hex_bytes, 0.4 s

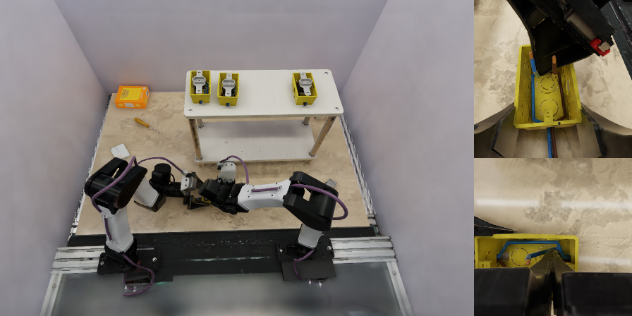R -31 949 392, -12 72 68, 99 11 7, 0. L -87 952 381, 98 18 0, 0 -1 -100, 60. Camera 983, 2 87 50, 100 -3 0

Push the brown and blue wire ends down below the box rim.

7AA7588B68BA71F8D7FFF800800800800800800C5F
